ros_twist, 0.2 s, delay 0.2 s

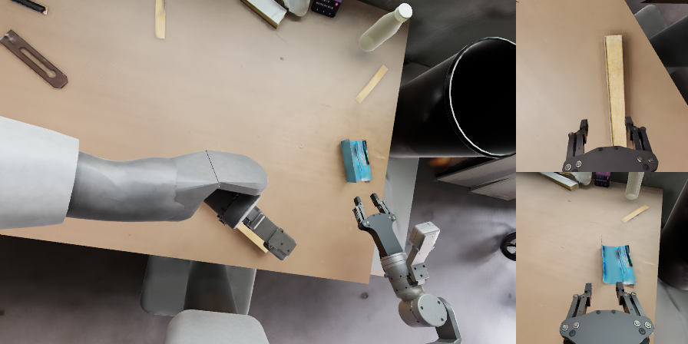R 334 -324 89, 81 31 -49, 36 -93 1, 39. L 265 -7 98, -13 -22 -97, -86 51 0, 59. Camera 308 80 699, 7 -19 -98, 19 -96 20

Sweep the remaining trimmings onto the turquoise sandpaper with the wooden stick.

finished: true
